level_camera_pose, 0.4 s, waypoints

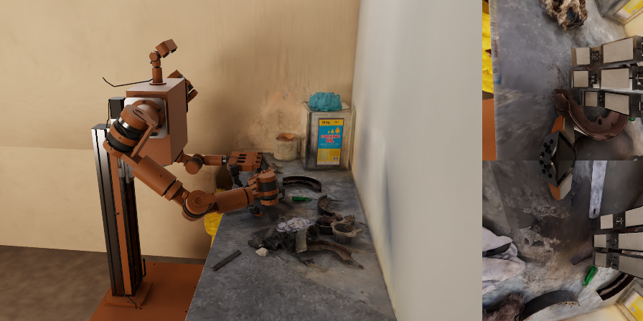R 99 847 1698, 27 95 -17, -73 8 -68, 73, tips -132 -44 138, -177 -127 124, -152 -157 130, -126 -181 117. L 50 848 1927, -4 99 11, 81 -4 58, 26, tips -133 62 127, -139 110 124, -95 117 120, -72 142 110. Camera 871, 0 34 94, 100 0 0
R525712674527595483427508432073t500500500i500500500m500500500r500500500 L512712732496599511581496558026t500500500i500500500m500500500r500500500

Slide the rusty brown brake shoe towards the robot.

R521712672528595484431508428072r499499500 L512712732496599511581496558024r499501500
